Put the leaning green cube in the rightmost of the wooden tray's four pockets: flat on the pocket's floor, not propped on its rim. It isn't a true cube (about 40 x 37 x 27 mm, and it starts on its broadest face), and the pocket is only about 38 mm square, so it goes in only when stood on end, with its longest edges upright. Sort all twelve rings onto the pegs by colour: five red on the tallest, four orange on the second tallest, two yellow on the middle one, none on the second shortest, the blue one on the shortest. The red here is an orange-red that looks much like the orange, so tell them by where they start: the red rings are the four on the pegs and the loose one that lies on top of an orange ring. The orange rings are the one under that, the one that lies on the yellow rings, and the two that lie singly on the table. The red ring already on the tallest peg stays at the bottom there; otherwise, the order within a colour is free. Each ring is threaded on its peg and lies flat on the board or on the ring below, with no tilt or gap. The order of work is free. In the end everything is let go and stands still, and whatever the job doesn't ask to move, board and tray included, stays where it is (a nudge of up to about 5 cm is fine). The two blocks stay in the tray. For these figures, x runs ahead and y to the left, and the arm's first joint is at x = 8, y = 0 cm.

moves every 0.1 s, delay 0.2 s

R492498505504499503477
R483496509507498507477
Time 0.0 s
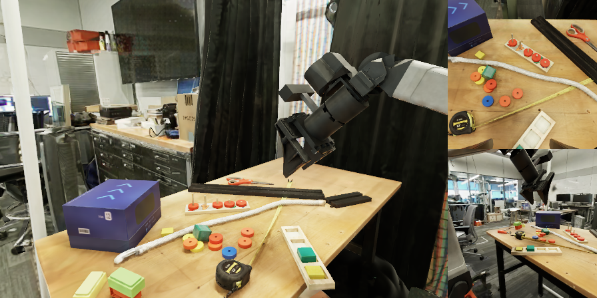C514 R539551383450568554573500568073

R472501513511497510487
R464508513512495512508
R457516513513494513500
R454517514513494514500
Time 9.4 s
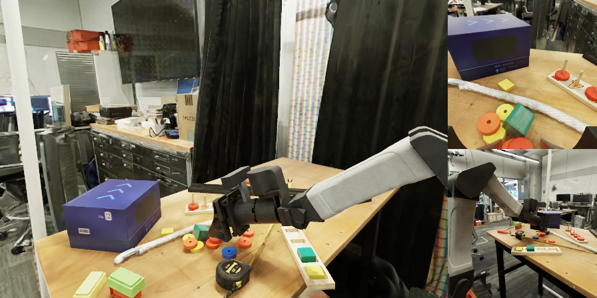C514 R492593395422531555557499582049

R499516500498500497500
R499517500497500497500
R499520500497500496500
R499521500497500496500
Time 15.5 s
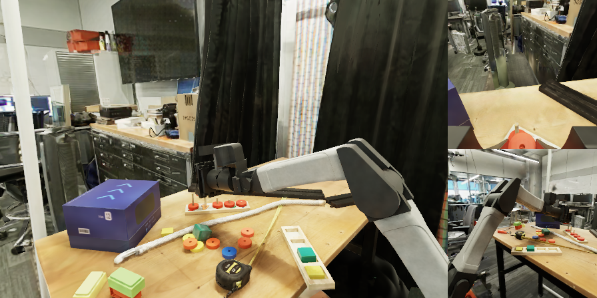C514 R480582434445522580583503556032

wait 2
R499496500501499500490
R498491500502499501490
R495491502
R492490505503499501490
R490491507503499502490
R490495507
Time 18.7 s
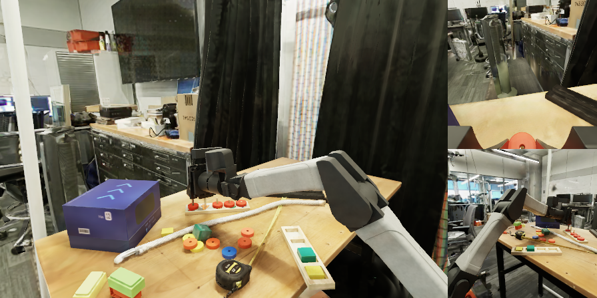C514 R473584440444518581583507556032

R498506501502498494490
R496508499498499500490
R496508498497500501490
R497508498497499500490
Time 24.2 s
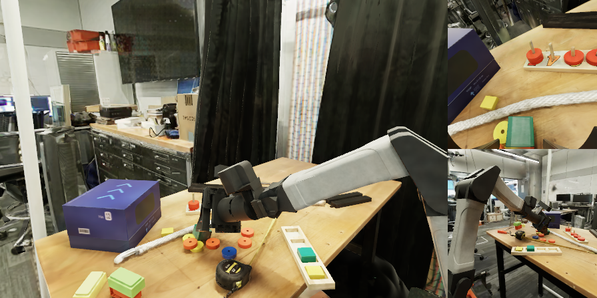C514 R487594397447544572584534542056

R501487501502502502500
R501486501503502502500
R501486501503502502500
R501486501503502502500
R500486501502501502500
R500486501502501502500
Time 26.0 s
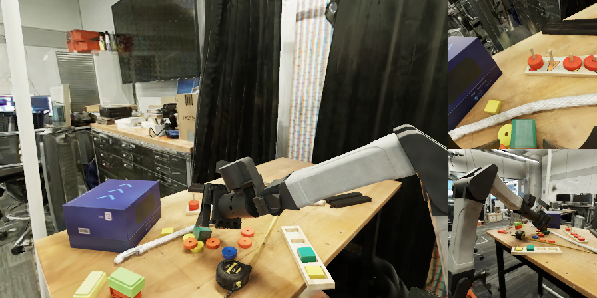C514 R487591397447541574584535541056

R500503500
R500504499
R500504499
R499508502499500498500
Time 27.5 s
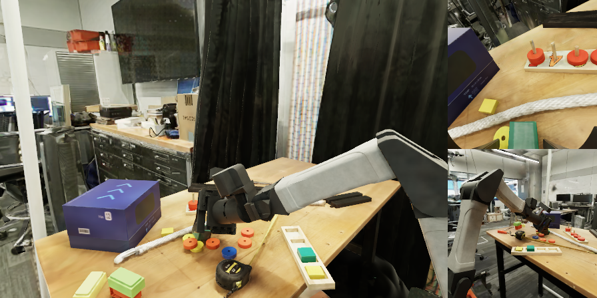C514 R484596399448543574585534540056

R501504502
R502503501
R502502500
hold
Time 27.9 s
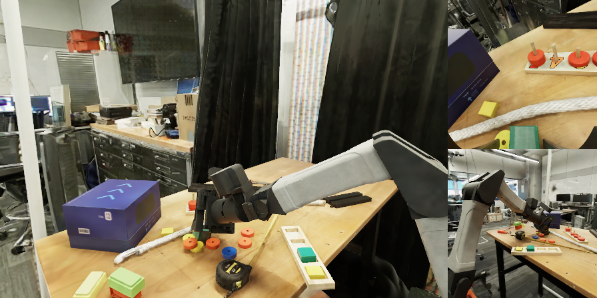C514 R483596400448543574585534540056

R501501500500500499495
R500501500500500499495
hold
hold
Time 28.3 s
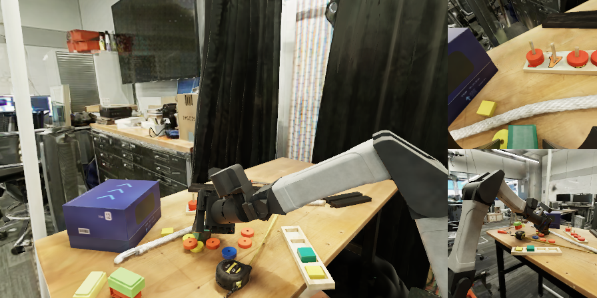C514 R484597400449544574586533540051

hold
hold
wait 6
R500499500500500501470
R500500500500500500470
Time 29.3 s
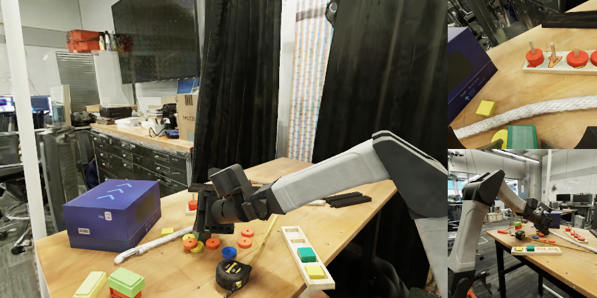C514 R484597400449544574586533539050

R500500500500500500482
R500500500500500500488
R500500500500500500488
R500500500500500500488
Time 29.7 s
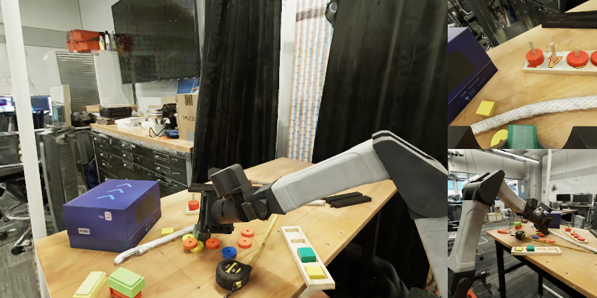C514 R484597400449544574586533540033

R500494500500500501490
R500488500501500503490
R501476499502500505490
R502464499503500507490
R506458497502500507490
R510452496500500508490
R517457496494501508490
R522467495489502508490
R528481494482504506490
R531492490477505505490
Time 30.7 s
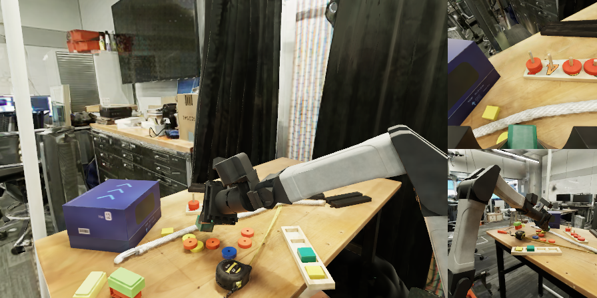C514 R486590400449543574585535539033

R531495488475506506490
R531494486474507507490
R530491485474508509490
R528487485474509510490
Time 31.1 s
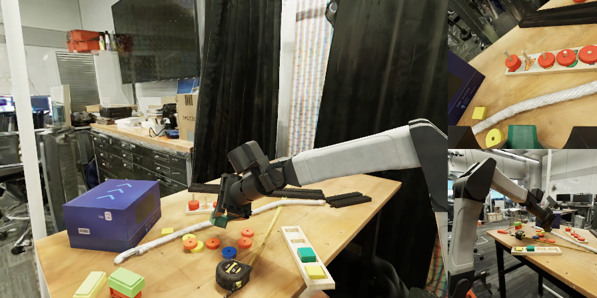C514 R497589401454556569587543523033

R527486485475510510490
R525486486475511510490
R525487485476512510490
R525488485476512510490
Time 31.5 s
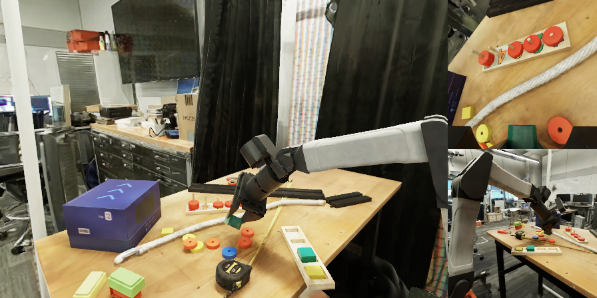C514 R506589400459570559586550501033

R524488485476513510490
R523486486477514510490
R521485487478515510490
R521485487478515510490
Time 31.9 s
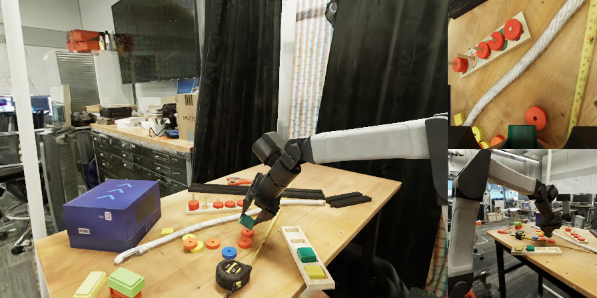C514 R515590399463580548582552477033

R521485487478516510490
R521485487479516510490
R520486487479517510490
R519486487479517510490
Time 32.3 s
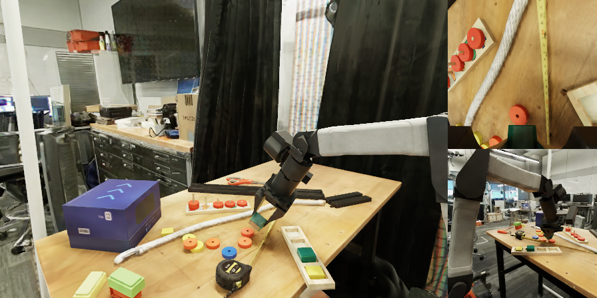C514 R522590399466586538575549456033

R518485488480518510490
R517484490481518510490
R516485490481518510490
R516485490481518510490
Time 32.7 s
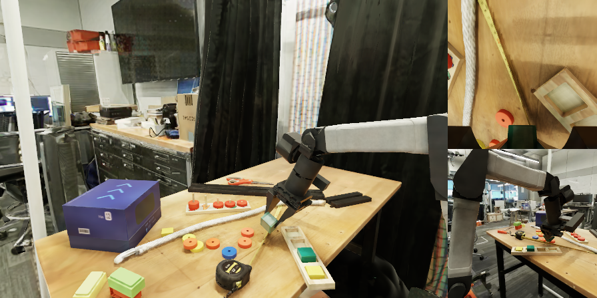C514 R530591397467591524560540431033

R516485490481519510490
R516486490482519510490
R515487491482519510490
R515488491482519510490
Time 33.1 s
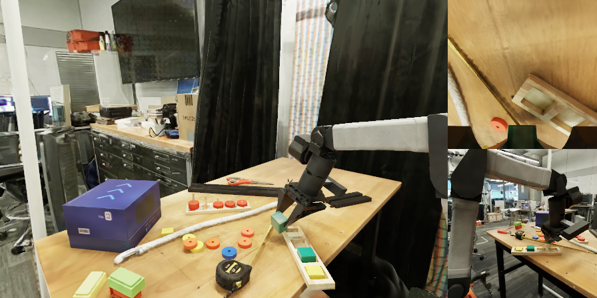C514 R537590397466593513544528415033

R514490490482519509490
R513492490482519509490
R511495489483517508490
R510498489484515507490
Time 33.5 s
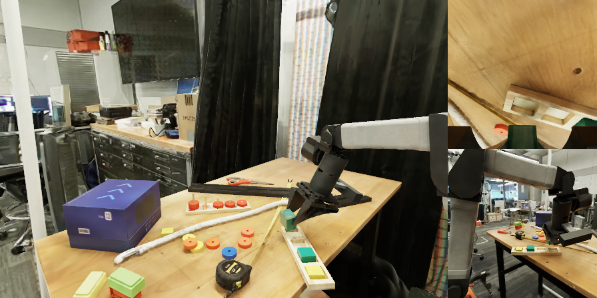C514 R543589397463593506527517405033

R507500490486513506490
R504501491488510505490
R502502492490508505490
R500504493491506504490
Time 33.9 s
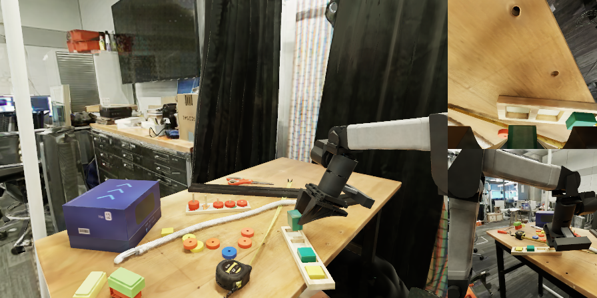C514 R547590396460592499510503401033

R499507494492504503490
R498509495493503503490
R498508495494502503490
R498506495495502503490
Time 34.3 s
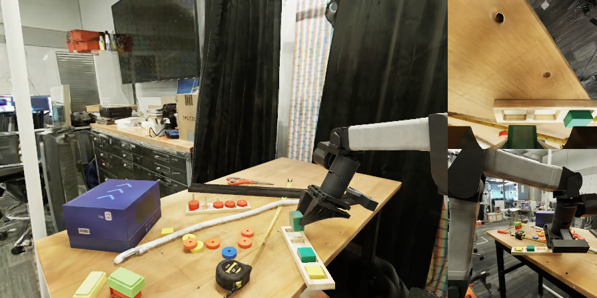C514 R548590396459591496506498400033

R498503495496502503490
R497502495496502503490
R498502496496502502490
R498502496496502502490
R498502496497501502490
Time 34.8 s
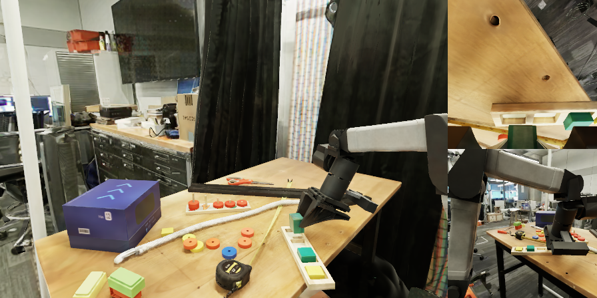C514 R548592396459591494505496400033

R499501497
hold
hold
hold
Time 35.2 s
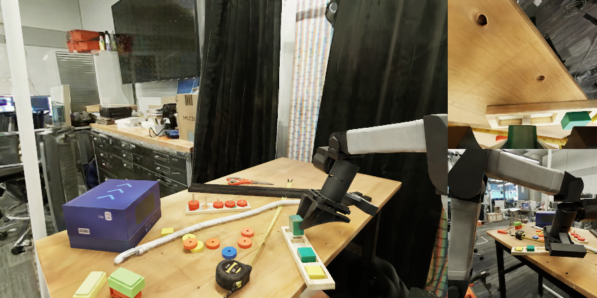C514 R547592395457590492504493400033

hold
R500501502
R500502504
R500504505499500499490
R501506506
R500506507499500499490
R500503508
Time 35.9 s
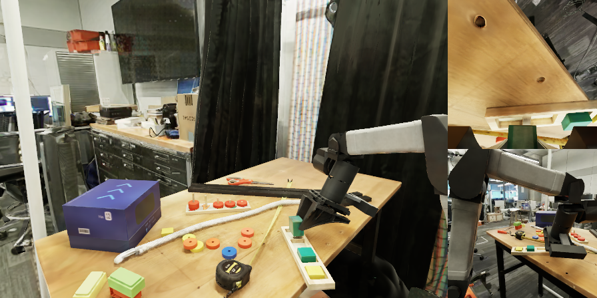C514 R547593395457590490504491400033

R500501508501500500490
R500501508
R500502509501500499490
R500502510
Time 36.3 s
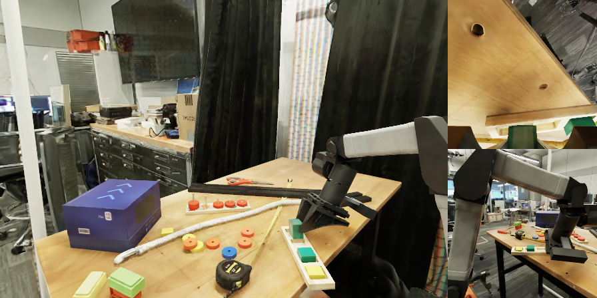C514 R548595395457589488503488401033

R500503511
R501503510502500498490
R501503510502500498490
R501503510503500498490
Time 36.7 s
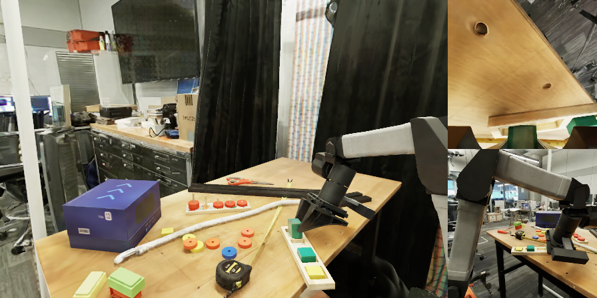C514 R547596396456589487503487401033

R502504511503500497490
R502504512503500497490
R502504513503500497490
R502504513504500497490
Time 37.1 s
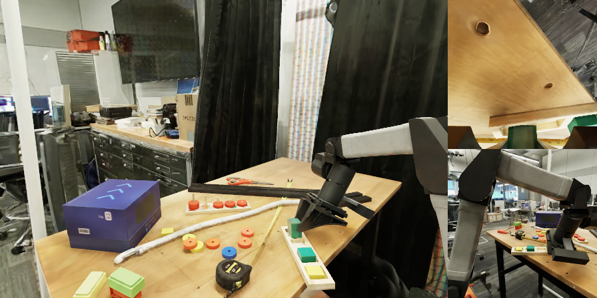C514 R547596397455588487503486401033

R503504512504500497490
R503505512504500497490
R502505512504500496490
R502506511503500496490
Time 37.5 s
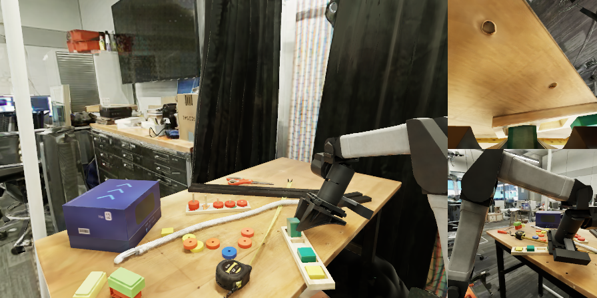C514 R547596398455588486502486401033

R503507510503499496490
R503508508503499496490
R503508507503499496490
R503508508503499496490
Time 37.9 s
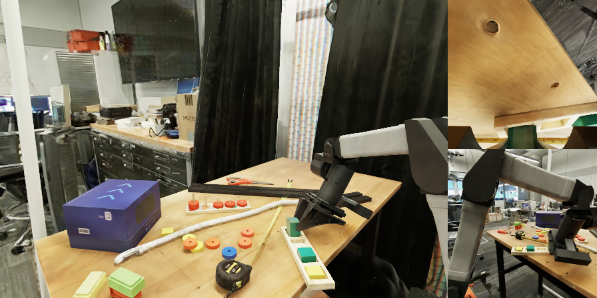C514 R547596398454588486502485401033

R503508508503499496490
R503508508503499496490
R503507507503499496490
R503507507503499496490
R502507506503499496490
R502506506503499497490
R502503503
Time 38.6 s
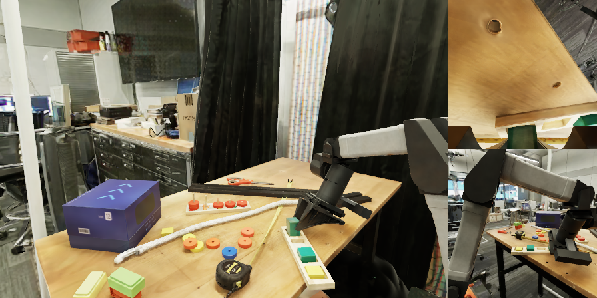C514 R547597399455588486502486401033

R501500502
hold
hold
hold
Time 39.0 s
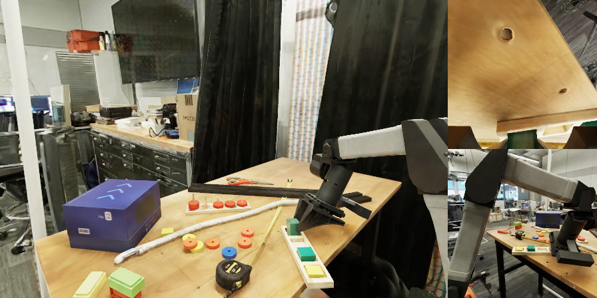C514 R547598400456589487503487401033

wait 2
R501500501501501499521
R501500501501501499521
R501500501500501499517
R498498496
R496495492496500504500
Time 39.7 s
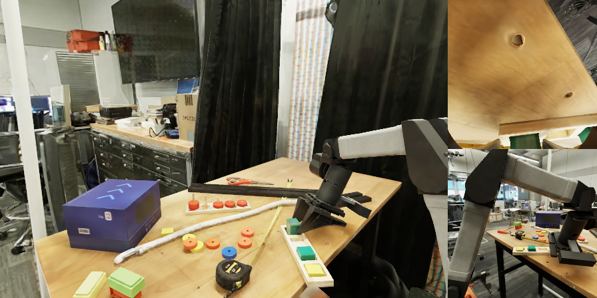C514 R549599402460591490502490400055

R495494492496500504500
R496495492496500504500
R496495492496500504500
R497490493499500503500
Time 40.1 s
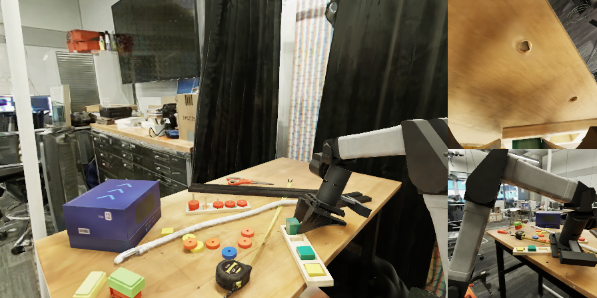C514 R549599402461591491502491400052

R498486495502500503500
R498474497507499503500
R499462498512499504500
R498454500515499505500
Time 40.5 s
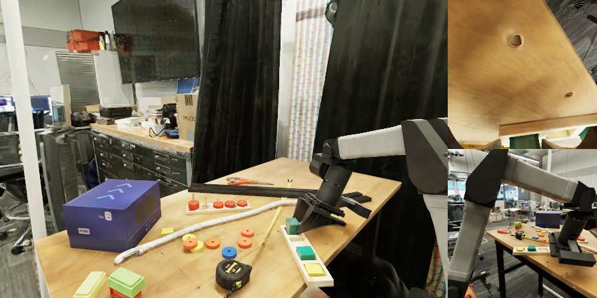C514 R548598401458590489501489401052

R497452502517498505500
R494460506518494505500
R491468510520491505500
R487476512522486505500
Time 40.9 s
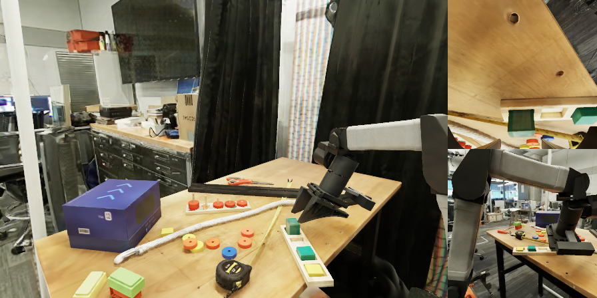C514 R548589401455589498502499400052

R485479514524482505500
R483481515526479505500
R482483516526478504500
R482488516526478504500
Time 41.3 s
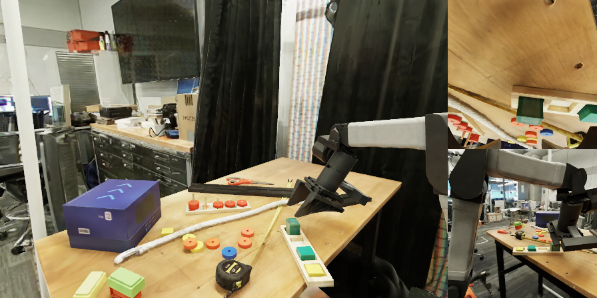C514 R545585403452587505512513402052

R482492517525477503500
R483495517525477502500
R483495517525477502500
R482494516525478502500
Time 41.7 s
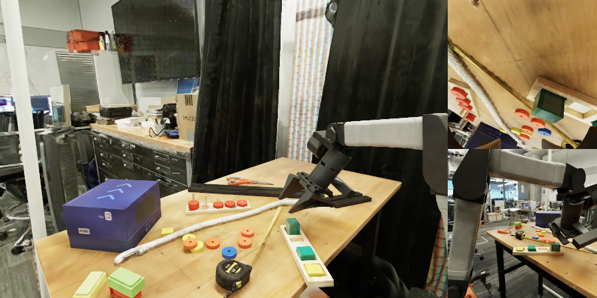C514 R541583406447584512530532410052

R482493516525478502500
R482492517526478502500
R483493517526478502500
R483493517526478502500
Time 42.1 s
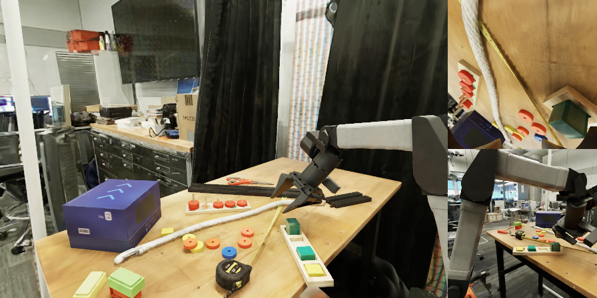C514 R536584409443581516546547425052

R483493517526479502500
R482493517526479502500
R482493517527479502500
R482493517527479501500
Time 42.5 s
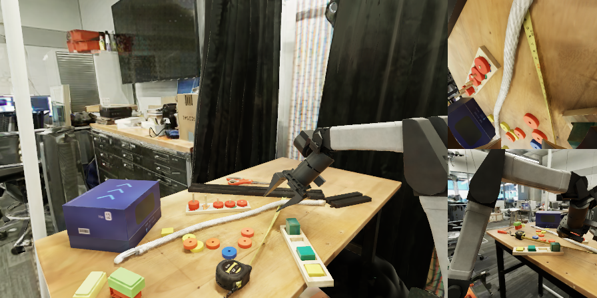C514 R532585412438576519558560445052

R482493517527479501500
R483493517527480501500
R483494517527480501500
R483494516528480501500
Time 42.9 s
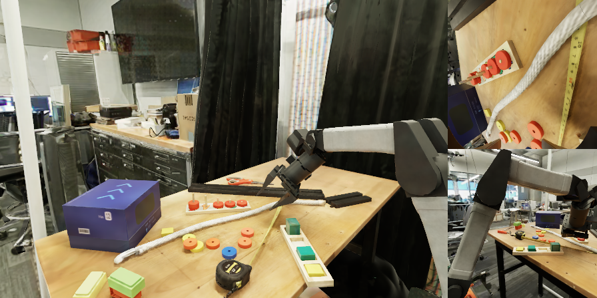C514 R528585415435572522565569467052

R482493517528481501500
R482493517528481501500
R482492518529481501500
R482492518529481501500
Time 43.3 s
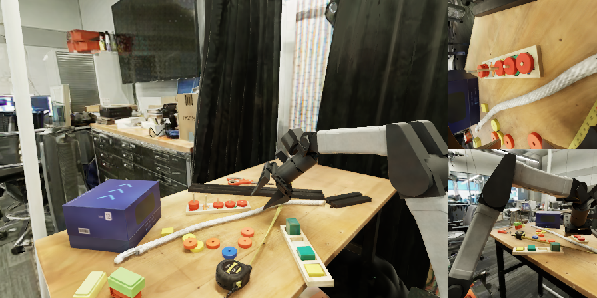C514 R523586418430567524568573496052

R482493518529482501500
R482493518529482501500
R482492518529483501500
R482492518530483501500
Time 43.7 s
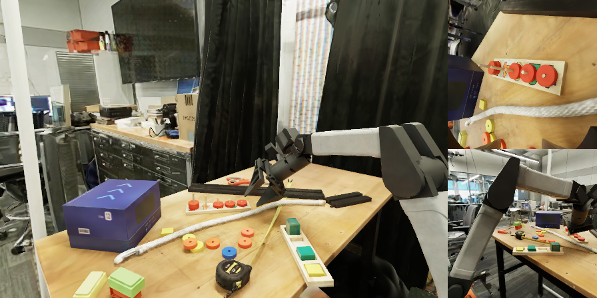C514 R519586421425561525566571524052

R481491518530483501500
R481491519530483501500
R481491519530484501500
R481492518531484501500
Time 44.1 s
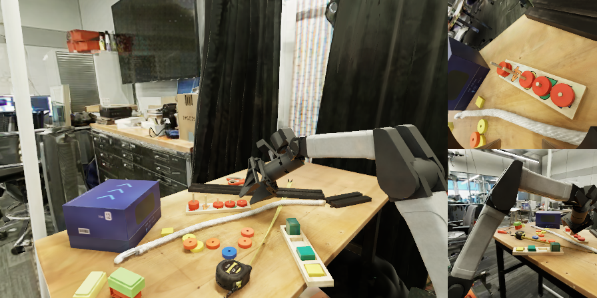C514 R515586424421556526561563549052

R482491518531485501500
R481491518531485501500
R481493518531485501500
R481495518530485501500
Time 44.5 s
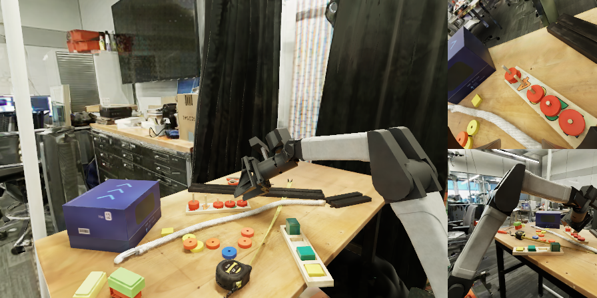C514 R510586428417549527552549570052

R481495518531486501500
R481495517530487501500
R481495517530487501500
R482498515527488501500
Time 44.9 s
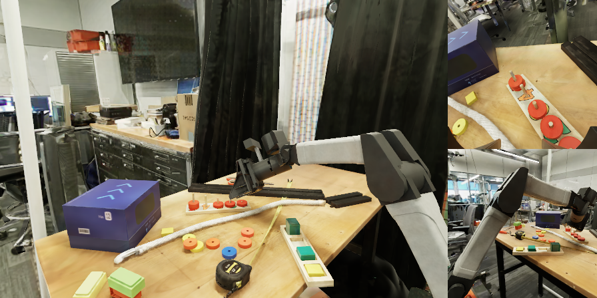C514 R506587430414544526542533584052

R484503514524489500500
R486506512520491500500
R488506511516493500500
R489505509513494500500
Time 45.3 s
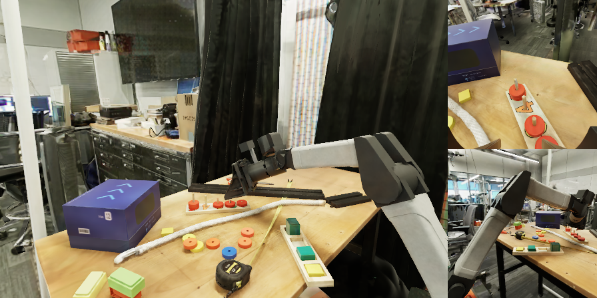C514 R501587434411538525531511594052

R491505508510496500500
R492505507507497500500
R492504507506498500500
R493503506505498500500
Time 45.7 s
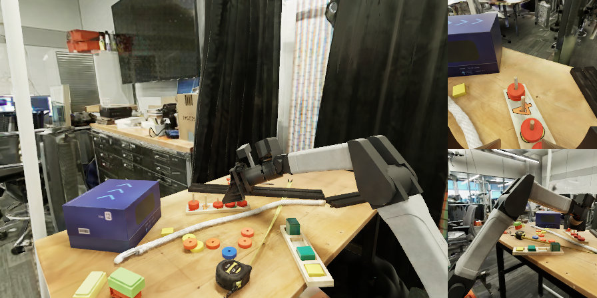C514 R500591435410537523527504596052

R493499506505498500500
R494495506506499501500
R494494505505499501500
R495494504505499501500
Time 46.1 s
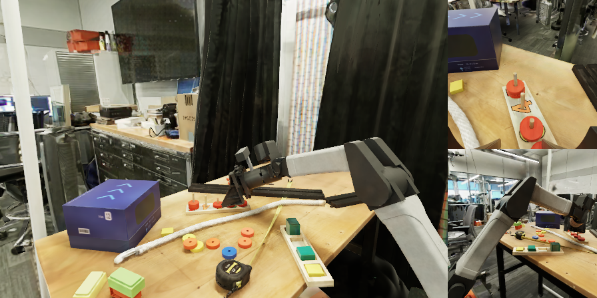C514 R499593436410537523526504597052

R495494504505499501500
R495494505505499501500
R496495504504499501500
R497495504503500501500
R499497503
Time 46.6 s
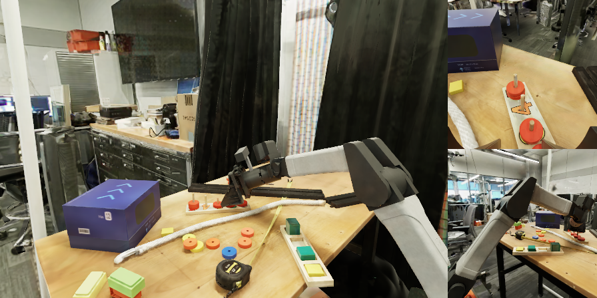C514 R498593436410537523525502597052

R499498502
hold
hold
hold
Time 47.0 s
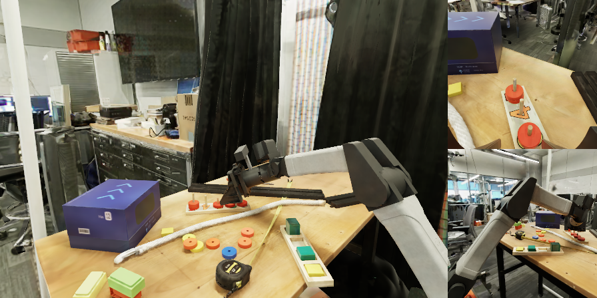C514 R498592437409535523525500597052

hold
R498502503
R494503506501500500500
R491505509
R490507509
R491508508501500500500
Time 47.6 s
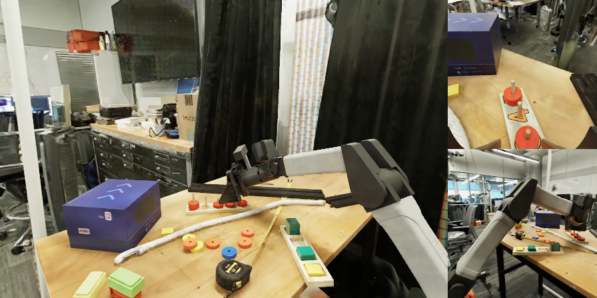C514 R496592438409535523524499597052

R495506505
R498507503
R499506504499501499500
R499505504
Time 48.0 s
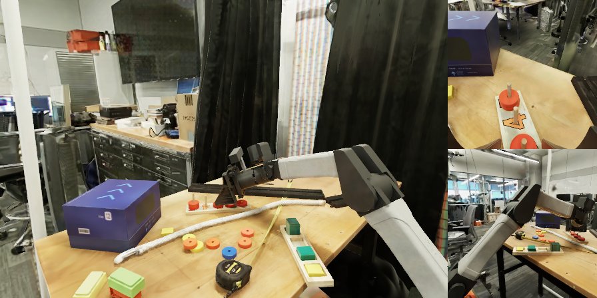C514 R493594440409534522523498597052

R499507503
R500510501
R501510500498501498500
R501508500
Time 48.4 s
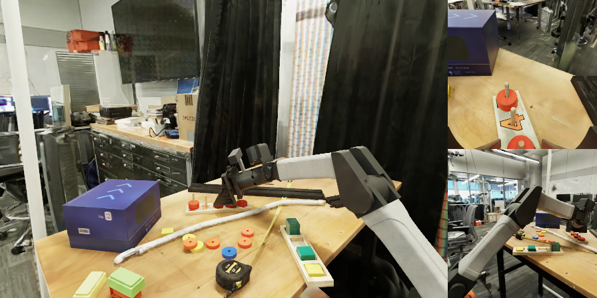C514 R493595441409534522523498597052

R501507500
R502504501
R502503500
R502503500
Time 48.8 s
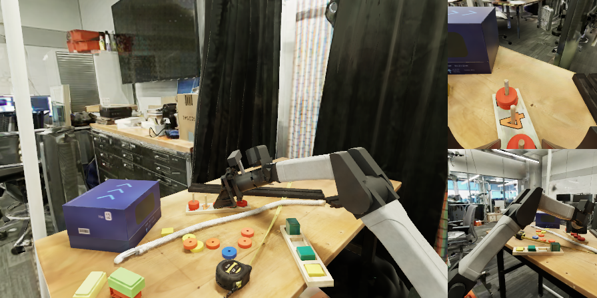C514 R492597441409535522523499597052

R502503500
R502503499
R501502499
hold
